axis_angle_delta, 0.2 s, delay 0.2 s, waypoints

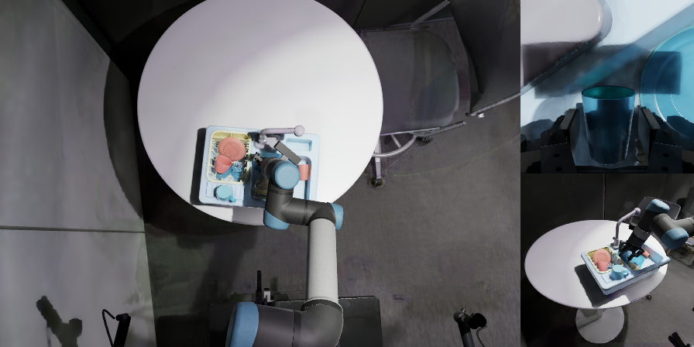R 654 60 78, 27 18 -94, -60 -73 -32, 43. Camera 413 88 1475, 15 -1 -99, -5 -100 0

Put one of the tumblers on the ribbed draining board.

position: 0.2 0.0 -0.4; rotation: -0.94 0.33 0.04 0.5; gripper: 4.4
